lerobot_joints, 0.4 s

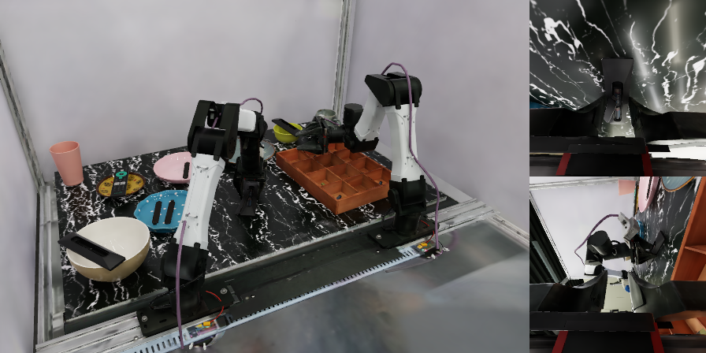R joints -9 114 44 68 -78 90, 363 -185 152, 36 93 -1, -2 0 -100, 40. L joints -42 134 108 -53 -3 -13, 347 -3 15, 18 -9 -98, -48 -88 -1, 44. Camera -633 421 705, 78 -37 -51, -44 -90 0
{"right_j1.pos": -8.7, "right_j2.pos": 114.0, "right_j3.pos": 43.6, "right_j4.pos": 68.5, "right_j5.pos": -77.6, "right_j6.pos": 89.6, "right_grip.pos": 47, "left_j1.pos": -41.8, "left_j2.pos": 134.0, "left_j3.pos": 108.3, "left_j4.pos": -53.3, "left_j5.pos": -3.0, "left_j6.pos": -12.7, "left_grip.pos": 52}

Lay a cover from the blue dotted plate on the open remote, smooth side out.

{"right_j1.pos": -8.7, "right_j2.pos": 114.0, "right_j3.pos": 43.6, "right_j4.pos": 68.5, "right_j5.pos": -77.6, "right_j6.pos": 89.6, "right_grip.pos": 47, "left_j1.pos": -42.4, "left_j2.pos": 132.9, "left_j3.pos": 106.0, "left_j4.pos": -51.5, "left_j5.pos": -2.5, "left_j6.pos": -11.2, "left_grip.pos": 33}
